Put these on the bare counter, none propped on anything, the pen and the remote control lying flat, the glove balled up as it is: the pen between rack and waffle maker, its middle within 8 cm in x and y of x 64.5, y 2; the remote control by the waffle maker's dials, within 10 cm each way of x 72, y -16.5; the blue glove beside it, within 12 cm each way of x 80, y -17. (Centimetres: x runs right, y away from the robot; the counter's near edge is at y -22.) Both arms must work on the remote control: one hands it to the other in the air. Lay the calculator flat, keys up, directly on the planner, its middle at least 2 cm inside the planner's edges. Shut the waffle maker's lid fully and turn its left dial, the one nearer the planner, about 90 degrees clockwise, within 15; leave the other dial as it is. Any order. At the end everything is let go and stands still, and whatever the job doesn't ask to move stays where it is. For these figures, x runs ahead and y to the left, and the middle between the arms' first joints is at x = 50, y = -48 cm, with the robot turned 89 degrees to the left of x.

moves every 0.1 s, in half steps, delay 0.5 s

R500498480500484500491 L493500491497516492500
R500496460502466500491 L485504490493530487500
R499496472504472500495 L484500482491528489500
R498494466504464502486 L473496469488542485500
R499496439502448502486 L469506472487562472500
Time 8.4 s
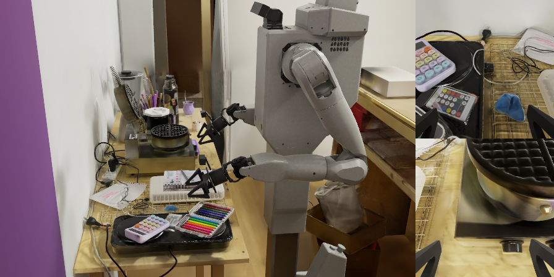C520 R488691761421561490490503599089e637675774 L481694635408537489488500599089e637682657

R499496419504430500480e413486672 L458508459480588460500e395444207
R493494419508424501489e379482690 L447502432469610452500e347396144
R488496408510414501485e342476694 L439504413459630447500e301344108
R487500396510402499492e304470696 L433506394448652440500e252300095
R479506393514394500490e264462690 L436508388444652442500e245290124
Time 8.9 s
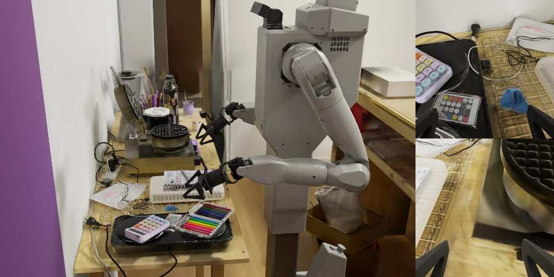C520 R489690751427561470465504594065e632675788 L478695633412546510512503599089e633682639

R481506417514414500495e296462655 L440506367438650445500e244284152
R486506446514434500500e336464623 L450502350435636447500e260288190
R480510444516428500500e309458612 L454502334431632450500e264292223
R482508462514446500500e352462583 L457502318427628454500e273298256
R482504478510462501500e393470557 L464498309430612458500e297312293
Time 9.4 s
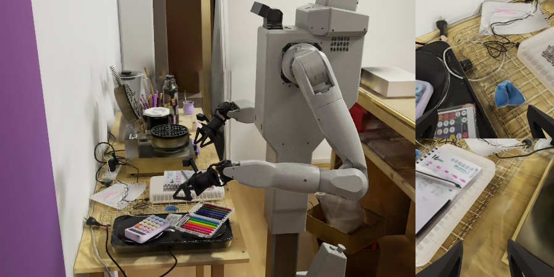C520 R487690739440561448436502577044e618674810 L472696633422554531542508591089e623678615

R473506467512452501500e362470545 L465500301425610466500e310324326
R476504479510468501500 L468500297423608472500e322338358
R468506460512456501500e370482512 L464502295418610477500e329356385
R475502469508468501500 L465504301420606481500e343374411
R466506458510454501500e372482494 L455506298413614491500e345386431
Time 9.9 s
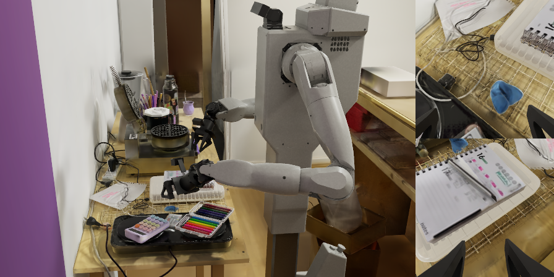C520 R486691725467565432410500544040e589670827 L465698635447566553578514561089e602667590

R469504472510466503500e402484495 L460504315420600493500e369402446
R462508458512454501500e374484478 L450508310413612501500e368412460
R457510449514444502500e357484460 L447508317413614505500e378424473
R455512447514444502500e357486448 L442508327415612509500e389436482
R459508451512450501500e373488448 L453502356431590507500e413448487
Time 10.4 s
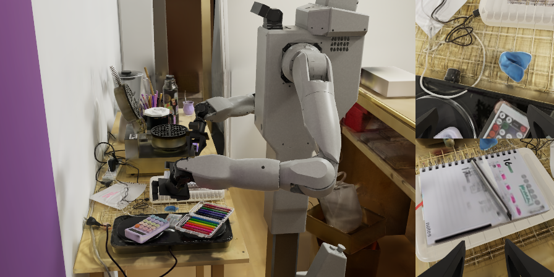C520 R483693718487569429402499518040e568666830 L460700624469579553595522522089e584656578

R463506452512452501500e385488447 L459498381443574506500e430460492
R464504458510456501500e395488446 L464494408457556505500e448470494
R469500470508470503500e426490462 L476490447478528502500
R476496483504486502500e456494477 L490492483494506499500
R489494495 L502502496
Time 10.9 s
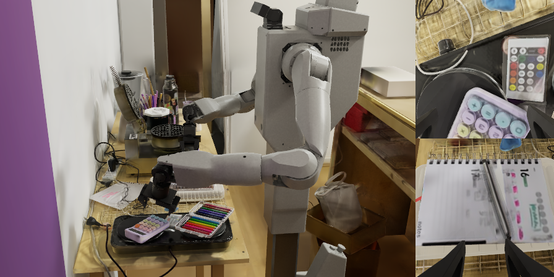C520 R479696711506573432400500491040e550664826 L454704607486593533591525467089e570648574

R502502504 L506508497
R506504505 L506506497
R504506504 L504506496
R504506504 L504504498
R504504504
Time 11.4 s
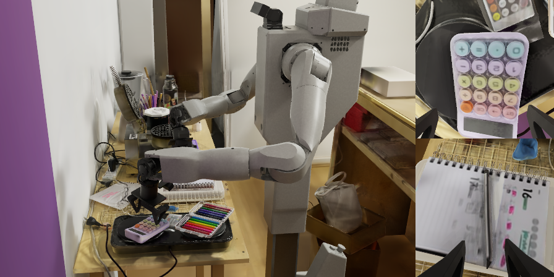C520 R473696704517576437404499473040e536663819 L448702596489598518579519441089e562644573

R502502502
hold
hold
hold
R503510490 L503512488500498500500
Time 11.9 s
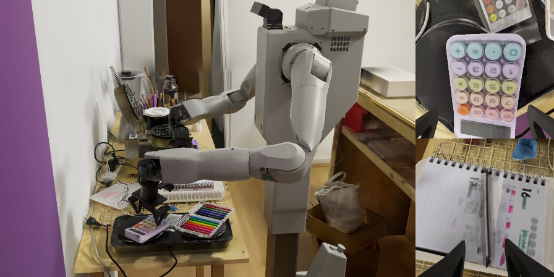C520 R474696705517576438404500473040e536663819 L449703595490598518579518441089e562644573

R502520482 L504522478500494500500
R503526476500498500500 L504530480
R501526474 L503532488
R500524478 L490518503
R498522484 L483506510
R497522488 L478502520498502498500
R499522492 L474498519496502498500
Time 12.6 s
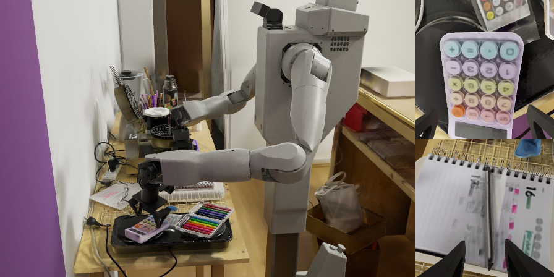C520 R474699703518577438404500472040e536664818 L450706593491598517580518443089e562644574

R501520494 L476500516493500493500
R500518496 L481502510489500487500
R498512498 L483506508489500487500
R498508498 L481508512491500489500
R498502498 L489516511495500491500
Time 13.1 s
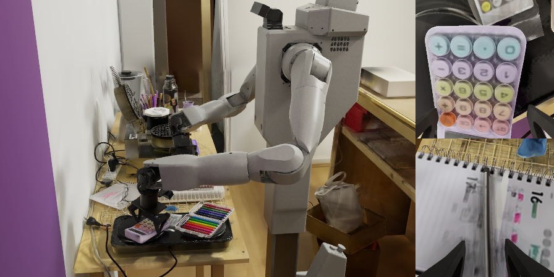C520 R475705700518576438404500472040e536666815 L448710594493598516581515443089e560646576

L491520509
R498502498500500500460 L493512505e488492501
R498502498500500500460 L496504502e492490495
R498502498500500502475 L494496499
R496502500500500502491 L492492497
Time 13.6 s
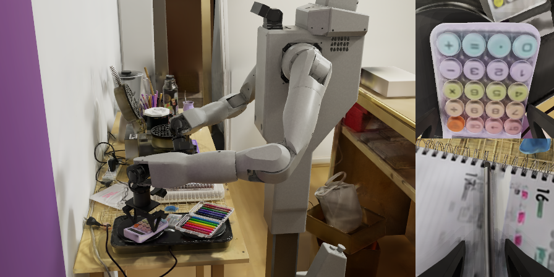C520 R475707700518576438404500472040e537667814 L446711595504600507582501442089e552647581

R498502500500500500491 L494494497
R498502500500500500491 L494494499
L494494499498498500478
L496496500498500500478
L498498502500500500479
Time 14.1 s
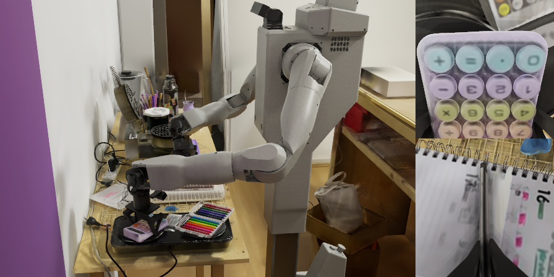C520 R475707699518576438404500472009e537667814 L446715597505600507581500441089e550647582

L500500500500500500479
L500500500500500500479
R500482504 L501480506
R501464510 L505458511
R505452513 L504440515
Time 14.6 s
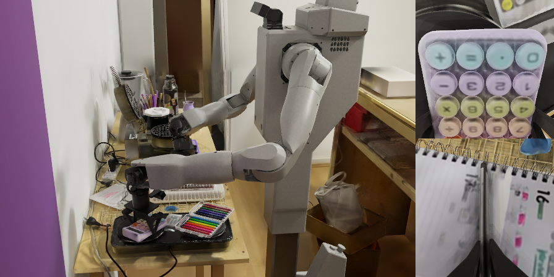C520 R475707699519576438404500471009e537667814 L445714596504600507582501442089e550647581

R502448514 L501434510
R503456512 L502448504e499462474
R507464509 L500460504e497462474
R508476505 L498474496
R506486505 L495482493
R504492502 L498494498
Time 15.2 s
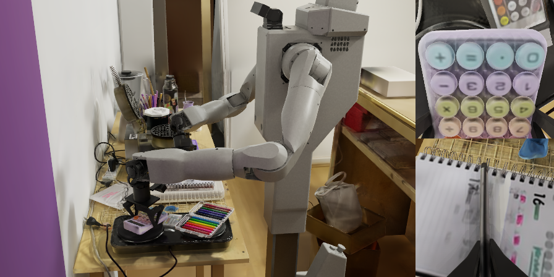C520 R475701700518576438404499472009e536666816 L446705599505600507582500442089e550645580

R504492502
R504492502
R504492502
R502494502
R502496502
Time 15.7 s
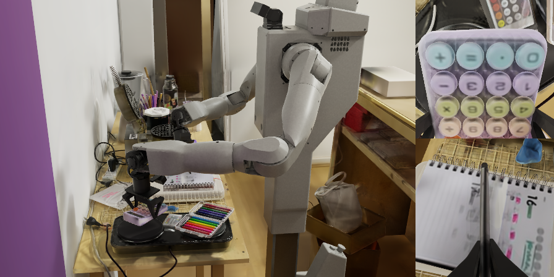C520 R475697701518576438404499472009e536664817 L446700599504600507582501442089e550640576

hold
hold
hold
hold
R499500510500520500491 L510496533
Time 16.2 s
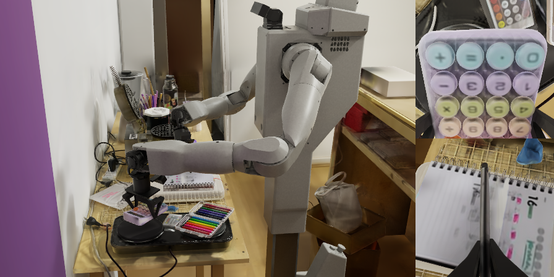C520 R476697702518576438404500471009e537664818 L446700600504600507582501442089e551640576

R500500520500540500491 L523494565
R508506535500560498491 L535492606
R520518540500570496491 L543492623500504500490e502500500
R519514544500582496491e646560488 L548496636500514498490e494500503
R517508548500594496491e640540505 L546492636500522500490
R516506556498608496491e569466572 L532484630502528504490
R518510574503618494491e569468568 L534488634502534504490
R511516600509632495491e590494538 L541500639502542500490e461506528
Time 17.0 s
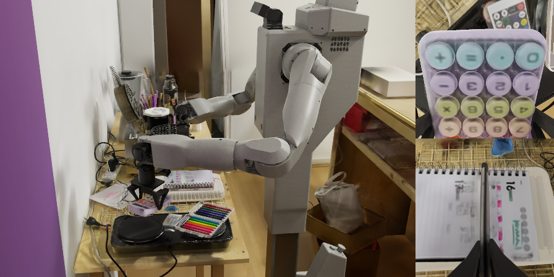C520 R473695707497576436400498503009e546666822 L452698615504600506582500443089e551641577

R516526612511646491491e630534488 L545504642502546500490e452500531
R529544618509656487491e662566439 L536492637502546502490
R537560627510666483491e687590391 L528484636502544504490
R544596630510670481491e702598361 L533492638502546502490
R548628636508672479491e714600330 L543500645502548500490e431498557
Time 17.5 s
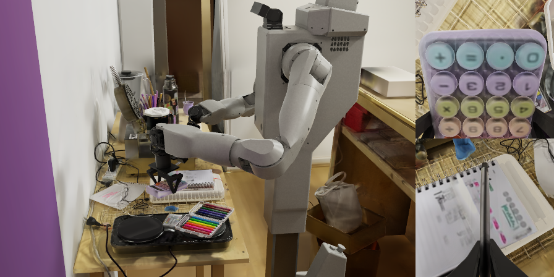C520 R471693710468572438410499544009e559670824 L464698647507600505565499424089e547644581

R554668631509656475491e705588331 L539506637502546502490e427488557
R562700619507636473491e693574334 L530502628502544504490e425484560
R568704600507608473491e667556351 L507516583504526504490
R564690577507582477491e639540372 L497538544504512504490
R555648548504554482491e604526399 L497546508e489494507
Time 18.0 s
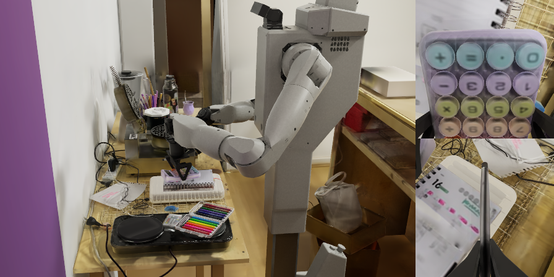C520 R467695717440569459443499582009e572675818 L476699679510600502532499405089e536647592

R542602523501530488491e570516425 L503544488e489484495
R524546501499510494514 L496516498500498498514
R503506494500500500514 L492500499
R498500502500500500512 L496502500
hold
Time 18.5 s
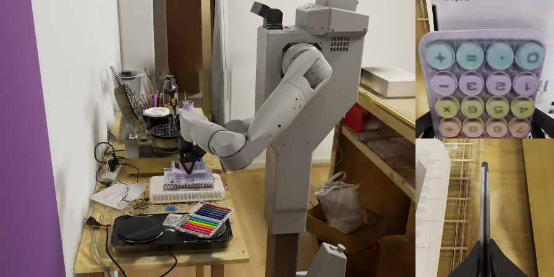C520 R472722732434575498497500600009e593684800 L480706697508600501511501401089e526646601

hold
hold
hold
hold
hold
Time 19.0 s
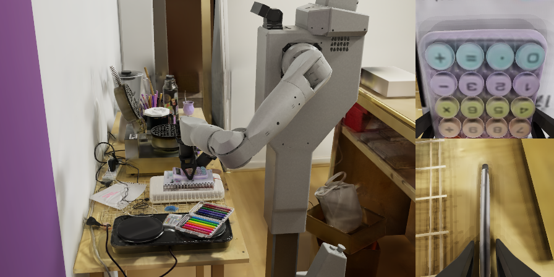C520 R475728733436576501502500600022e601686793 L481708697509600501512500401089e525644600

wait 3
R514474502502498500500 L500468500
R528450505 L500438500
R558444520509492511514e570476524 L489430473504480496500
R583456533516486520514e593458554 L478442441509462491500e508446443
R603476551528480523520e599436593 L471480396508440481500e535448421
R606482564535478526513e588420614 L464500369509430477500
R580486581545478527514e565420610 L460510365511424477500
R555488586547482527507e546426594 L474520368513426475500
R527496585548486525505 L479534375515426475496
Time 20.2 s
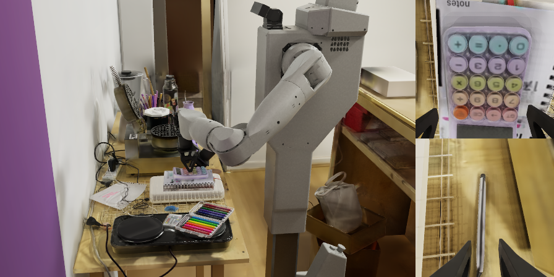C520 R482717736430571502498495600034e608681798 L479696695512599508524505403089e527640595

R507498585548490523500 L477542377517426478500
R491502582546492521500e515474526 L480550391514436483491
R488502575542494521500e525482507 L486556404513448487493
R500510552529498513500 L495544435511464491494
R507514531519496506500 L500534460509476493500
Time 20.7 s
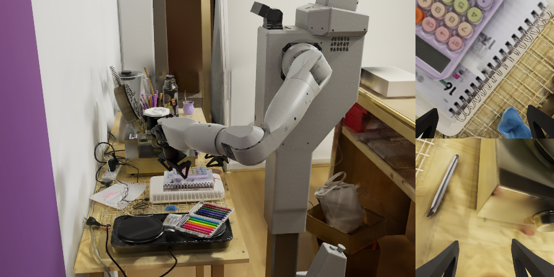C520 R498714751416553510487462592053e622668817 L470696668520594528573505432089e538634580

R498502520511498505500e515498492 L502516486504488496500
R497498512506500505500e518504484 L502506498
R504502498
R509508493
R502504500
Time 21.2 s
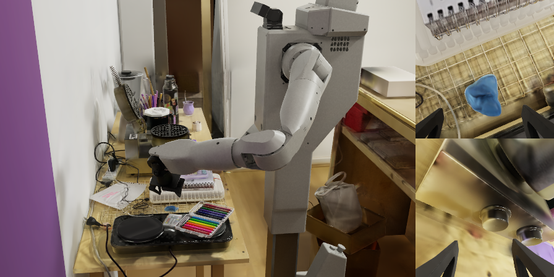C520 R496714768407533519491431572054e625662824 L465707645512587548597500474078e551634572

hold
hold
hold
hold
R490502503 L499524506500498500500
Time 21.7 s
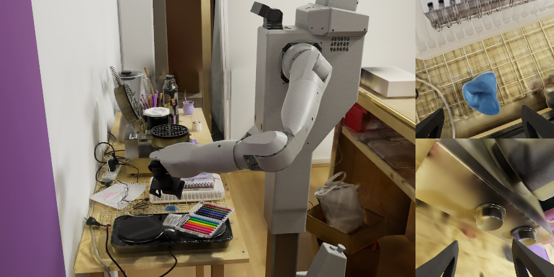C520 R495713770407530520493429570054e626662823 L464707644512587548597500476078e553634571

R477506506 L499548510500496500500
R469506507e499520476 L501560512
R463504508e499522470 L509564511500498496500
R469504505 L507554507
R474510499 L502546504
R471504505 L500538502
R474504503e492516483 L502536502
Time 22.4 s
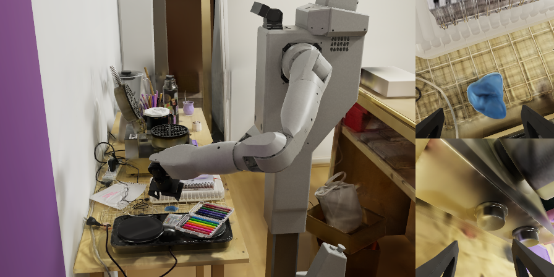C520 R492715771407530520492429570054e625663822 L463713646509587549598501479078e552636573

R484502502500500500463e498512484 L504524502498500500460
R494500499500502500463 L504512500498500500460
R501500494498500500477 L502504498500500500466
R501498494498500500480 L500504498500500500485
R501500494500500500480 L502504498498500500486
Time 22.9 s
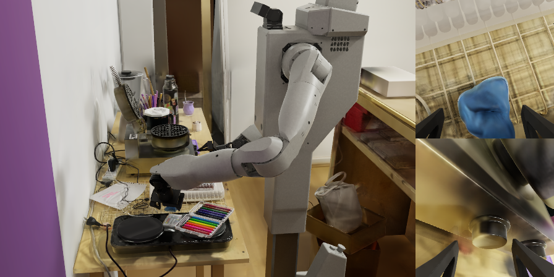C520 R485716773407530520492429570054e623666819 L463722647510586550598501479078e551641576

R500500496500500500480 L502504498498500500486
R500500496 L500502498500500500486
R500500496
hold
R500500496482500498490 L504486502
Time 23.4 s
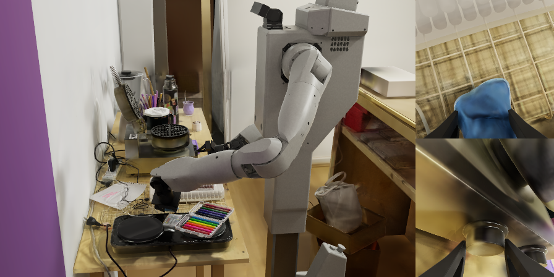C520 R484716774407530521493429570039e624667817 L464724647510586549598500480044e552641576

R500500496466500496490 L504472504
R501502494454498495490 L503460506
R500502496452498495490 L500456502
R500502498450498495490 L496452500
R500500496452498495490 L498450502e507492491
R500498496452498495490 L499448506e507492493
R500498498452498495490 L501452508
R500500498452498495490 L508468503
R500500498454498495490 L504472500
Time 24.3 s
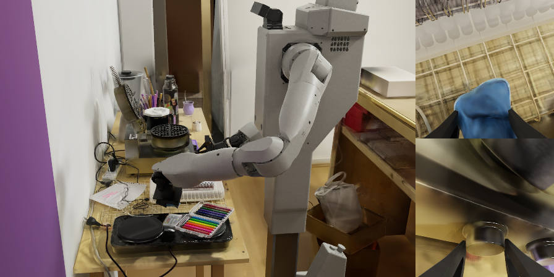C520 R485716773408539509491458591039e627666816 L465718649510587549598500479044e552640575

R500500498454498497490 L500474502
R500498500452500497490 L500472502
R500498500452500497490 L498480502
R500498500454500495490 L498488500
R500498500454500495490 L498494500
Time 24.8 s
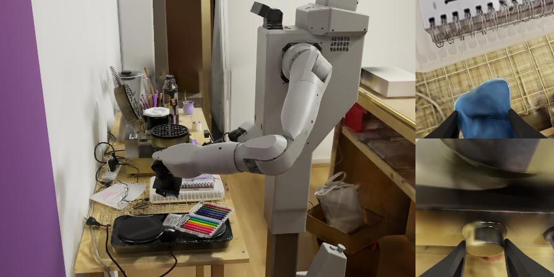C520 R485717772410543493490496599039e631665814 L465709650510586549598500479044e553638573

R500498502452500495490 L498494500
R500498502454500497490 L498494500
R500500502456500497490e505514468 L498496500
R500500502466500496490e505514470 L498496500
R500498502474500497490
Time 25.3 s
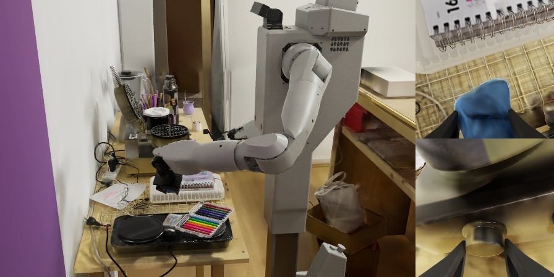C520 R485716771412539473491542590039e634665811 L466706650510586549598501479044e553637572

R498498504486500498517
R497500506496500500517
R497498506500500500516
R499500508
R499500508
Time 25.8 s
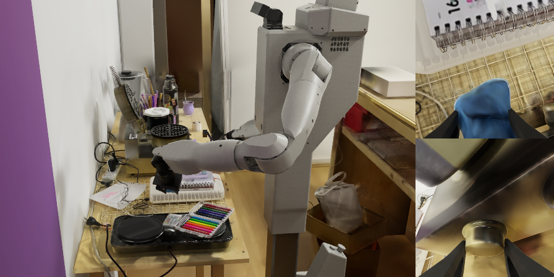C520 R485716771413531462493569572039e635667806 L466705651510586549598500479044e553636572

R499500506
R500500504
R500500504
hold
hold
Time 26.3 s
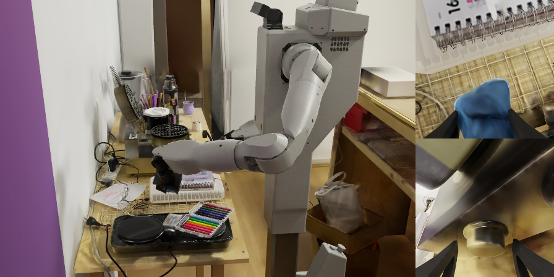C520 R485716771413530461493572569055e635667805 L465705650510586549598500479044e553636572

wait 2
R526486505
R549472509
R565448513508494505500
R565432513515488510500
R533406516530478519500e537448534 L508476523
R504392519542474525500e512462540 L515452548
R483384510543470529500 L525428585
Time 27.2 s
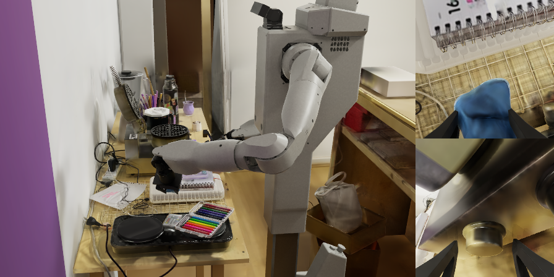C520 R486714772413530461493572569055e637666806 L465705650510586549598500479044e553636572

R480382500541466529500 L531420604502498502490
R475386491542462525500e461486560 L545442622504488500490
R468384478540460524500e448502549 L556468635508482501490
R458382463532462522508 L566494638508480501490e510562537
R453386453532458520508 L578510637508478497490e517578546
